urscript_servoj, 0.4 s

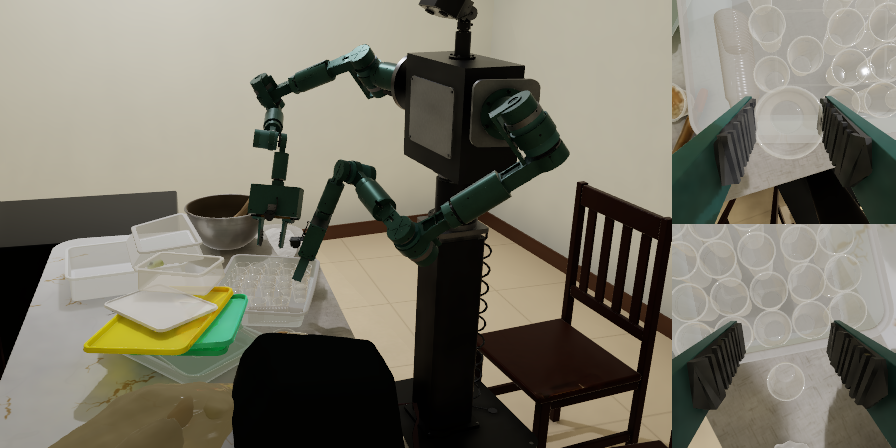R joints -39 40 13 -107 53 55 20, 399 -255 108, 25 36 -90, 82 -58 0, 58. L joints 37 101 -22 -74 -27 92 -60, 392 3 119, 33 -15 -93, -44 -90 -1, 41. Camera 902 1676 888, -32 -88 -34, -94 34 0
servoj([-0.6800, 0.7062, 0.2315, -1.8626, 0.9187, 0.9657, 0.3559]) # right
rq_move(71) # right
servoj([0.6437, 1.7674, -0.3785, -1.2962, -0.4744, 1.6077, -1.0410]) # left
rq_move(124) # left

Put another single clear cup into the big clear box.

servoj([-0.7156, 0.6450, 0.2403, -1.8783, 0.9568, 0.9180, 0.2589]) # right
rq_move(70) # right
servoj([0.6356, 1.7658, -0.3400, -1.2725, -0.4918, 1.5759, -1.0772]) # left
rq_move(134) # left
